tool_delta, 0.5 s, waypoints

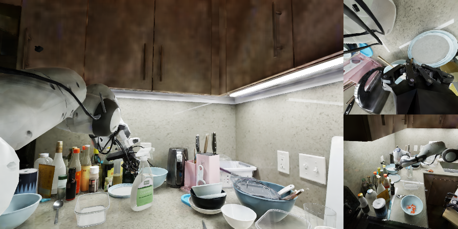R -195 278 966, 35 92 16, -89 28 35, 8. Camera 383, 0 -7 100, 100 -3 0

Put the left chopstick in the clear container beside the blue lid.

R529502465500500500492
